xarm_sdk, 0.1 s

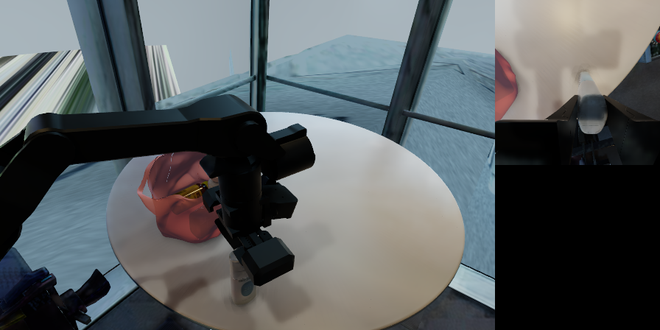R 416 -159 105, 6 0 -100, -36 -93 -2, 24. Camera 162 -384 506, 63 55 -55, 65 -76 0
arm.set_servo_cartesian([415.7, -158.7, 105.4, -179.1, -3.1, -21.4])
arm.set_gripper_position(234)

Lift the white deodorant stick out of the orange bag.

arm.set_servo_cartesian([415.8, -158.7, 101.8, -179.0, -3.1, -21.4])
arm.set_gripper_position(0)
